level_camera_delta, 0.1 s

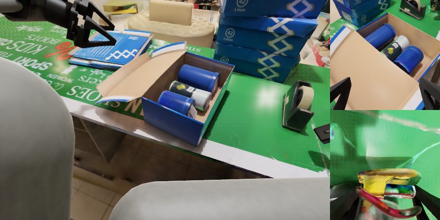R 541 411 232, 37 93 -4, 10 0 100, 63. L -142 178 433, 84 50 21, 24 0 -97, 88. Base. Camera 446, 0 74 67, 100 0 0

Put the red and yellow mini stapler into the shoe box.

R499495500500500500494 L500500500500500500502 B500500500
